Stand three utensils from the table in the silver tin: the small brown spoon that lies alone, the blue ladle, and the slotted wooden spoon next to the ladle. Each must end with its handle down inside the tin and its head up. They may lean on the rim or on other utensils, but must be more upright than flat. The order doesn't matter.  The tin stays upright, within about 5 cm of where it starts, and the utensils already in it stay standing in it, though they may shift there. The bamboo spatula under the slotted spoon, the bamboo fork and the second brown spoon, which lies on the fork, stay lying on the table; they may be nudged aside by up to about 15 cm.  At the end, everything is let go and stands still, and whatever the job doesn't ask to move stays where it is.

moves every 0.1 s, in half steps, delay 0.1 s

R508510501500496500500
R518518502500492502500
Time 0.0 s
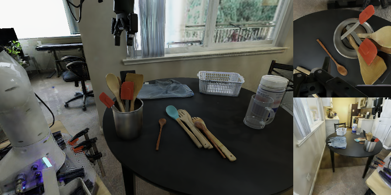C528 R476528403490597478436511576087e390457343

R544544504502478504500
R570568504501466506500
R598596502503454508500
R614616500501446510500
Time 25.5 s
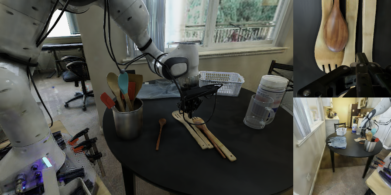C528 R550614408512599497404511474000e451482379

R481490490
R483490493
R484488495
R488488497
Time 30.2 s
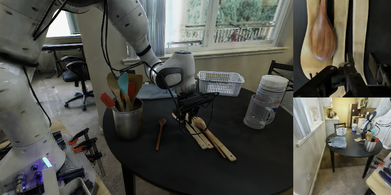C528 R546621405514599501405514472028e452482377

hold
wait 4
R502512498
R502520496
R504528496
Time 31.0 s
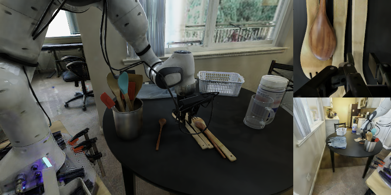C528 R546620404514599501405514473028e452482377

R506532499
R510532501
R512528501
R514524503
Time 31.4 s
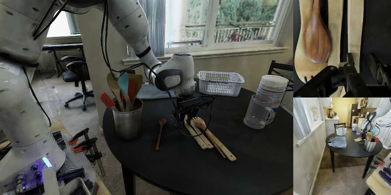C528 R545623404513599500405512473028e453483377

R516522505
R516522505
R516526505
R518528505
R516530505
R516532505
R516536505
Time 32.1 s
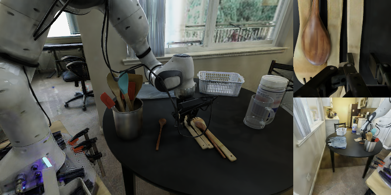C528 R545624404513599501405513473028e453483378

R516534505500500498472
R516534505500500498472
R514534503500500500475
R510534503500500502484
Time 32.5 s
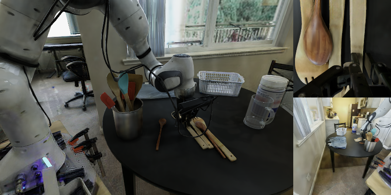C528 R546624404514599501405514473006e453483378

R508520503500500502493
R506508502
R504484500
R500462500
R498444500
R494428498
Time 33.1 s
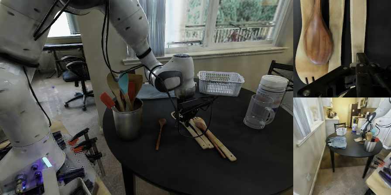C528 R546623404514599501405514473000e453483377

R494438498
R492454495
R489474493
R489486491
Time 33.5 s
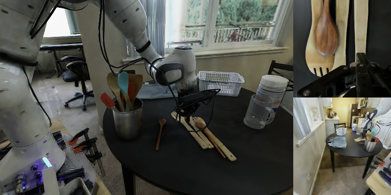C528 R547616405514599502405515473000e450480376

R489490491
R491488493
R494488498
R496490500
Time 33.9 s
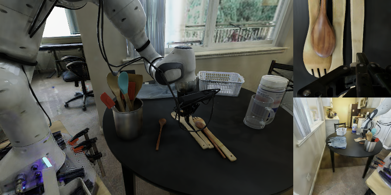C528 R545615404513599502405513473000e450479376

R498494500
hold
R502502496
R502504496
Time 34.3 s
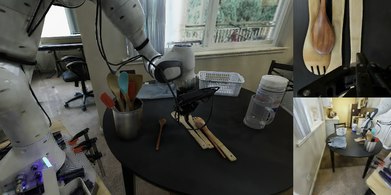C528 R545614404513599501405513473000e449478376

R504504498
R504502500
R504502502
R504502502
R504502502
R504502502
R504502502
R504502502
R504502502
R504502502
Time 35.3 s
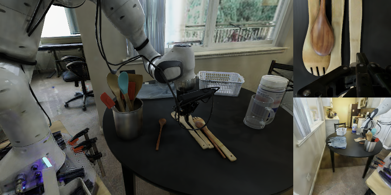C528 R545614404513599501405513473000e449478376

R504502502
R504502502
R504502502
R504508502500498500528
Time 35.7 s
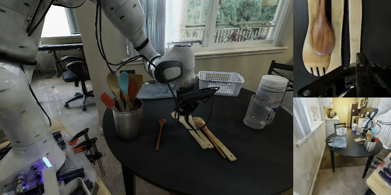C528 R545614404513599501405513473000e449478376

R504514504500496500528
R504518504500496498526
R505520506500496498517
R507520507500494498508
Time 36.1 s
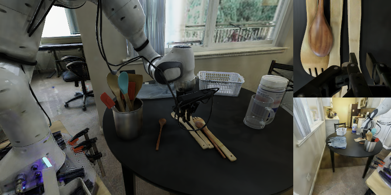C528 R544616404513599500405513473024e449479376

R507520507
R510520505
R512520505
R512518503
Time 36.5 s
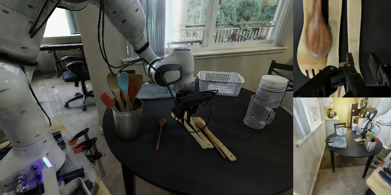C528 R544619404513599500405512472028e450480377

R512520505
R512520505
R512518505
R512520503
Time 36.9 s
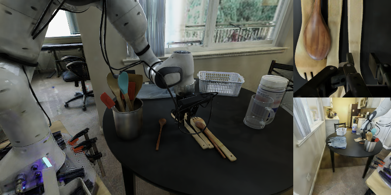C528 R544621404513599500405512471028e452482378

R512520503
R512516503
R512516503
R512514503
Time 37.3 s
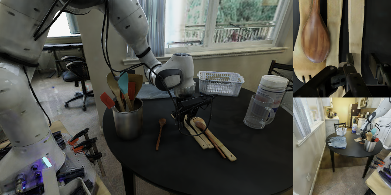C528 R545624404513599499405512471028e453483378

R510514503
R510516503
R510518503
R510522503
R508524503
R508526503
R508530503
R508532503
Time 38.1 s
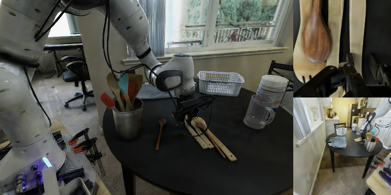C528 R546624405514599500405513471028e453484378

R500500500500500500500
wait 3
R498496500
R498490500
R500488498500500500506
R500484498500500500506
R504484496500500500506
R504484496
R502490496
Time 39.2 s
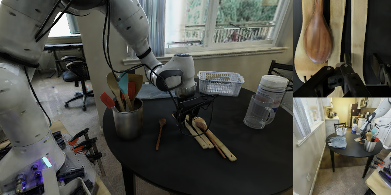C528 R547623404514599499405514471034e453484379

R500494498
R498498498
R498502500
R500506500
R500510500
R500512500
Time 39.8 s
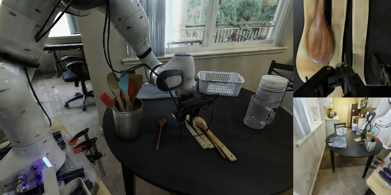C528 R547624404514599499405514471034e454484379

R502512500
R504512502
R506512502
R508512503
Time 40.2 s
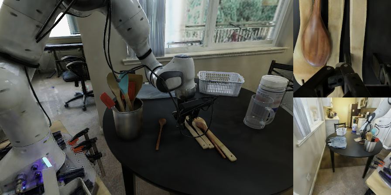C528 R546625404513599499405513471034e454485379

R508514505
R510514505
R500500500500500500500
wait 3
R500502500500500500465
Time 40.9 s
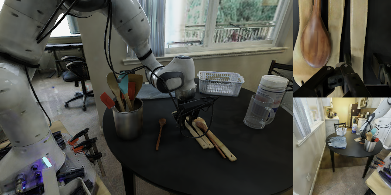C528 R546626404513599499405512471034e454485379

R500504500500500500465
R500504500500500500468
R500504500500500500477
R498494500502500500478
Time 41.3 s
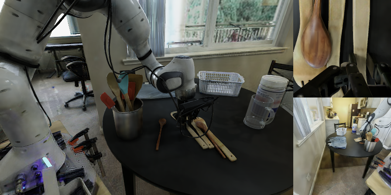C528 R547626404514599498405512471022e454485379

R496484500502500500478
R494464499
R492444499
R488432499
R482424498
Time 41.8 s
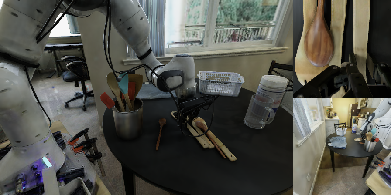C528 R547623404514599498405513471022e453484379

R480442496
R476460494
R476478494
R479488492
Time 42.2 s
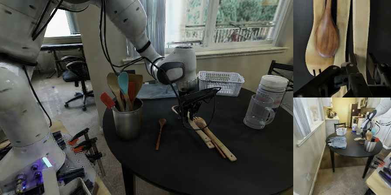C528 R548616404514599499405513471022e450481378

R480492494
R482490495
R484488495
R490488497
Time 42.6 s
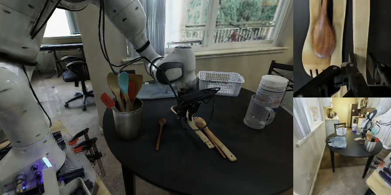C528 R546616404514599499405513472022e449480378

R494492498
R498496500
hold
hold
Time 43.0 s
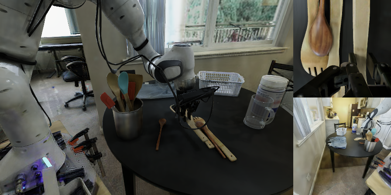C528 R545614403514599499405513472022e448478377

R502504500
R502504500
R504504500
R504504500
R504504500
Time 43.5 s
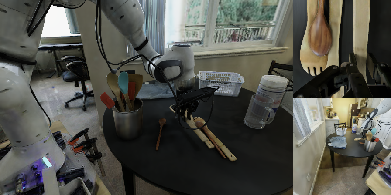C528 R545615403513599499405513471022e448478377

R504504500
R504504500
R504504500
R504504500
R504502500
R504502500
R504500502
R504500502
R504500502
R504486502
R502472502502500502490
R482436500511496509490
R460404499521492516490
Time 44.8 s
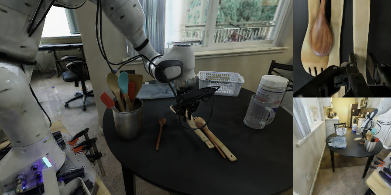C528 R545614403513599499405512471022e448478376

R434376496534486525490
R412358493544482530490
R399362490549480532490
R391372489550480530490
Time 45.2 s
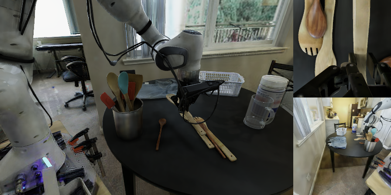C528 R539599404500599515406505466022e443471369

R390388491548480530490
R394402493544480528490
R400412496542482528490
R406420498540484525490
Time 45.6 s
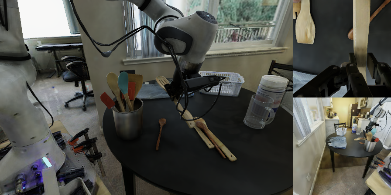C528 R525581402479590539410499456022e434465360

R410424496538484525490
R416426495538484525490
R420426495536486523490
R426424494536486523490
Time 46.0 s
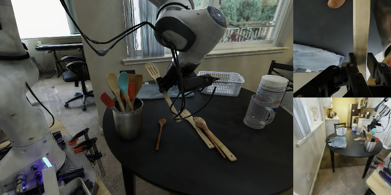C528 R514572402466579551415496448022e431463356

R430424492536488523490
R432424492534488525490
R434426493534488525490
R434428493534486525490
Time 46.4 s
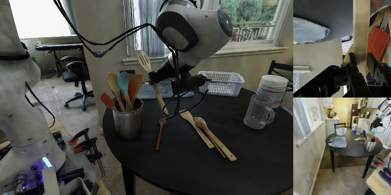C528 R503562401452563561420496441022e431463354

R432430492536486525490
R433430490536486525490
R431434488538486527490
R431436488540484529490
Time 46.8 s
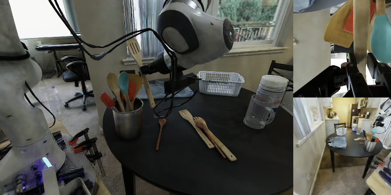C528 R492551401440545566425498433022e431463352

R433450488540484529490
R435462491538486529490
R453500492530490525490
R464530493522492520490
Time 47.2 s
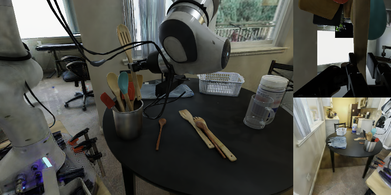C528 R483543399429523567432503427022e434464351

R480564494513496515490
R491584493507498511490
R497594494503500506490
R501600492
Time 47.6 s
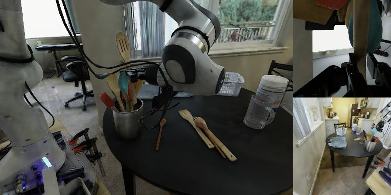C528 R480551399426513566433504425022e442468351

R503596492
R503592490
R503588490e546536480
R503584490496496500490e546538476
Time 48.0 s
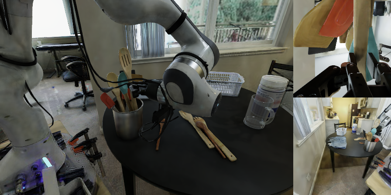C528 R481565399428511568432505427022e450474352

R503578488496494502490
R503572486496494502490
R501564486496494500490
R501558488496494500490
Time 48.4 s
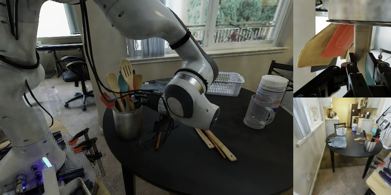C528 R482577399428511568432504427022e456479349

R499546488496494500490e523524470
R499538488496494500490e517518465
R501526488496496498490
R501518486494496499490
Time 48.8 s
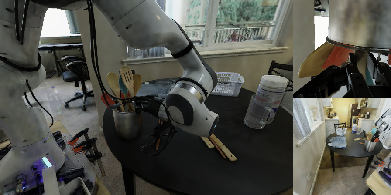C528 R482581399427510568432505427022e459482348

R501514488492496499490
R499514490492496497490
R499512492492496497490
R499512492492496497490
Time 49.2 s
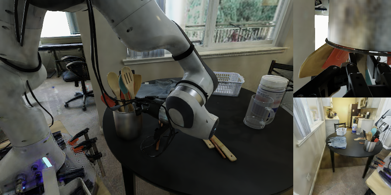C528 R482582398427510568432505427022e460483346

R501508492494496499490
R501504494
hold
hold
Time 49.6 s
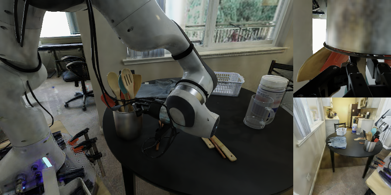C528 R482583397426512566434505425022e460483346

hold
hold
hold
hold
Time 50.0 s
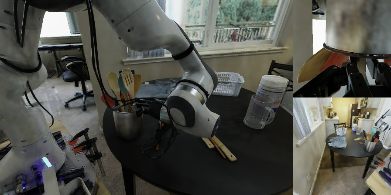C528 R482583397426512566434504425022e460483345

hold
R498498502500500500518
R498498500500500500518
R498498500500500500518
R500498500500500500511
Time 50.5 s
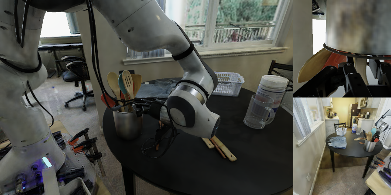C528 R482583397426512566434504425037e460483345

R509496491e500504474
R520494482e503508466
R548492458496502500500
R573492440492504497500
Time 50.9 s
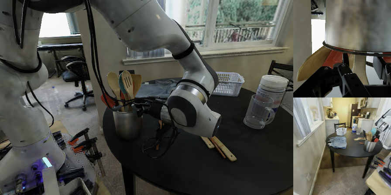C528 R483583396426513566434503425040e460484343

R583498445474506494500
R580498457461508491500
R568506480439510485500e462458521
R556512499423512480500e438434543
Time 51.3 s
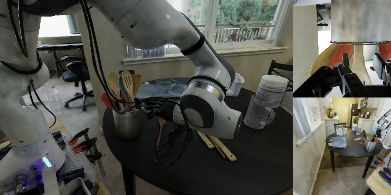C528 R495583388429524567431495428040e459484340

R543510514412514475500
R532508523406514472500
R518510526404514470495
R510512523404516470495
